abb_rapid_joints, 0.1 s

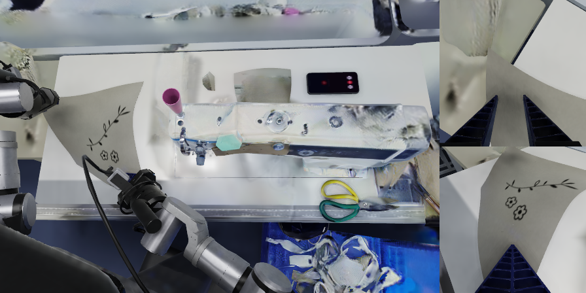R joints -28 -9 72 -84 -7 28 -77, 221 228 11, 26 79 -55, 95 -31 0, 0. L joints -12 25 31 -88 9 82 62, 337 551 41, 26 35 -90, 79 -61 0, 41. Camera 207 -139 861, 22 15 -96, 35 -93 -7
T_ROB_R: MoveAbsJ [-27.5,-8.8,72.5,-83.9,-7.4,27.9,-77.5], vmax, fine, tool0;
T_ROB_R: g_MoveTo 0.0;
T_ROB_L: MoveAbsJ [-12.1,24.9,31.0,-88.3,9.0,81.6,62.4], vmax, fine, tool0;
T_ROB_L: g_MoveTo 40.7;

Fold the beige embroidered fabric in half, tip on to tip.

T_ROB_R: MoveAbsJ [-28.1,-11.7,72.6,-85.8,-8.9,27.6,-77.5], vmax, fine, tool0;
T_ROB_L: g_MoveTo 39.5;
